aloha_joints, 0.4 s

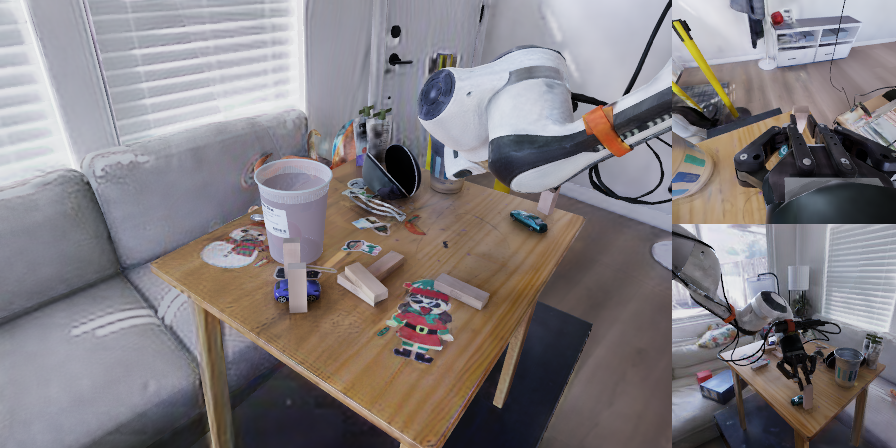R joints 12 3 -14 -122 -49 92 -48, 434 -220 81, -37 -75 -56, -90 44 0, 23. Camera 332 591 434, 48 -70 -52, -82 -57 1
[0.206, 0.046, -0.247, -2.126, -0.860, 1.610, -0.834, 0.27]

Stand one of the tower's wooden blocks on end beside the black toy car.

[0.204, 0.057, -0.247, -2.118, -0.851, 1.610, -0.835, 0.00]
